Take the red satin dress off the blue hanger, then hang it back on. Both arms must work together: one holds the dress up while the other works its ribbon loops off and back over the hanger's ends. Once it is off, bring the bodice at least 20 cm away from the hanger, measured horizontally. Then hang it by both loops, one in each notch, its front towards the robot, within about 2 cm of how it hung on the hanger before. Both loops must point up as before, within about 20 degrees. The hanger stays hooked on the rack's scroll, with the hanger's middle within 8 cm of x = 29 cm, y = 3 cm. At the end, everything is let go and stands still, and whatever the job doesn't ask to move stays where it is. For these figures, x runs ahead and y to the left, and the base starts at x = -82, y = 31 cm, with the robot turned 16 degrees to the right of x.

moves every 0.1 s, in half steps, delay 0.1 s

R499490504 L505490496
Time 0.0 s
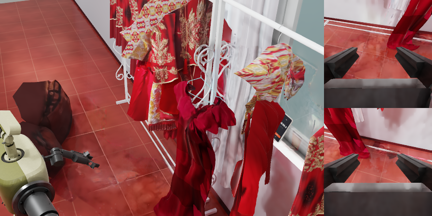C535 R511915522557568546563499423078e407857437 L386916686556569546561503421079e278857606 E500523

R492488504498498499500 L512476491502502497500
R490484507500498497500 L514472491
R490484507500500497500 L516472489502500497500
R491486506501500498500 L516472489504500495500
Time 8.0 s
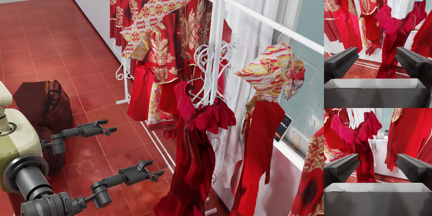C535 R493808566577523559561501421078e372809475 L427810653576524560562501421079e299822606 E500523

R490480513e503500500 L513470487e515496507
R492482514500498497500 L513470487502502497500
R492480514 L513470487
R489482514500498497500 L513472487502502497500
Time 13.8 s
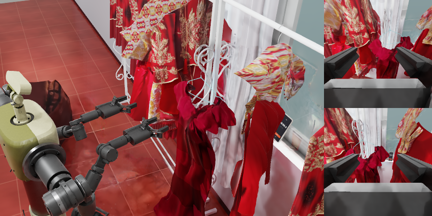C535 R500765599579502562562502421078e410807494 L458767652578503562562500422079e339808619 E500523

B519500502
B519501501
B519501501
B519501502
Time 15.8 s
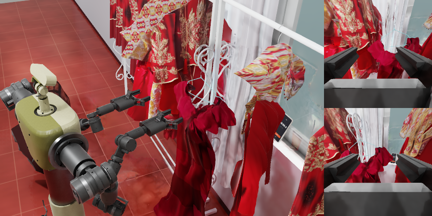C535 R519765616578502563563502422078e430807510 L476767669577503563563500423079e358808634 E500523

B519501502
B519501501
B519501501
B519501501
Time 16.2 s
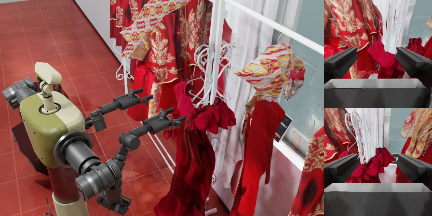C535 R523765620578502563563502422078e434807513 L480767673577503563563500423079e361808637 E500523

B519501502
B519501502
B519501502
B519501501
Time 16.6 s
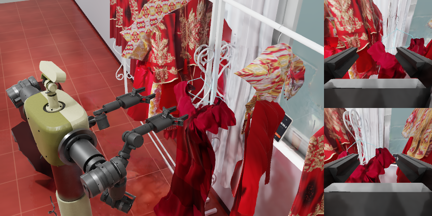C535 R526765623578502563563502422078e438807516 L483767676577503564564500423079e365808640 E500523

B519500501
B519500501
B520501502
B520501502
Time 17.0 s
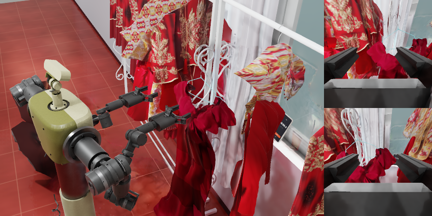C535 R530765626577502563563502423078e442807520 L487767679577503564564500423079e369808643 E500523

B520501502
B519501501
B519501501
B519501501
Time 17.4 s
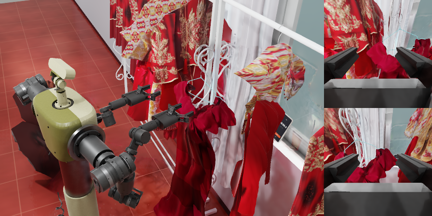C535 R533765629577502563563502423078e445807523 L490767682577503564564500423079e372808646 E500523

B519501502
B519501502
B519501502
B519501501
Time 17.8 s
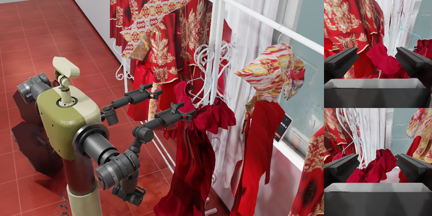C535 R537765633577502564564502423078e450807526 L493767686577503564564500423079e376808650 E500523

B519501501
B520501502
B520501502
B520501502
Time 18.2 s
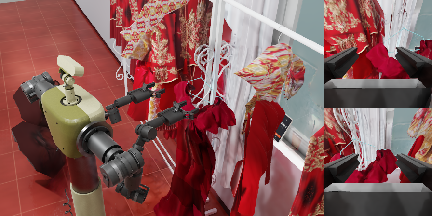C535 R540765637577502564564502423078e453807529 L497767689576503564564500424079e379808652 E500523

B519501501
B519500501
B519500501
B514501501
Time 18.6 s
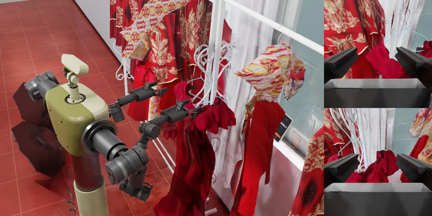C535 R544765640577502564564502423078e457807532 L500767692576503565565500424079e382808655 E500523

B509501501
hold
hold
hold
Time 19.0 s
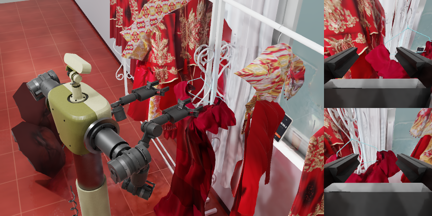C535 R545765641577502564564502423078e459807534 L501767694576503565565500424079e384808657 E500523

hold
R508502506500500500492 L510504503500502500491
R515502513500502500492 L519510508501502498491
R517502514501502498493e546500504 L522512511501502498493
R518502513e560502500 L525510510
R521502512 L525510510
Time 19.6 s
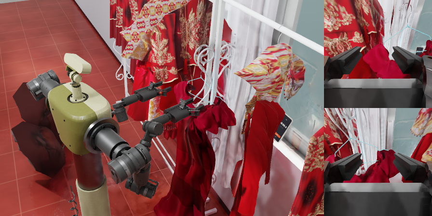C535 R548767644577502563563501423068e464807535 L506770695577502563563500423068e384807659 E500523

R518500513500502500500 L521510509
R517502511e545494506 L521508509501502498500e506492521
R517502514501502498500e557496500 L522510511e505490525
R520500514 L522512511
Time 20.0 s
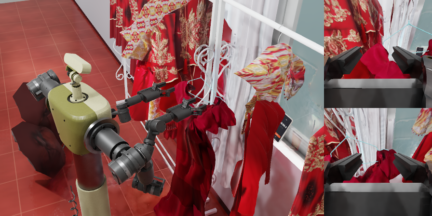C535 R552768647578501562562501422068e473806536 L511772698578502563563500422068e386806662 E500523

R515500513 L522508511
R514502512e536492504 L521508509500502500500
R515502510501502498500e543490502 L518508507
R514500509 L515506507
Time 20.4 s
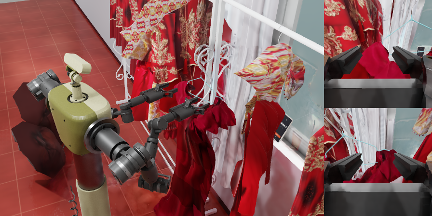C535 R555769650578501562562502422068e478805536 L515774699579502562562500421068e387805664 E500523

R511498509 L513504506501502498500
R509500508 L512506505
R509500505e530490502 L511506506
R508500506e536490501 L511504506
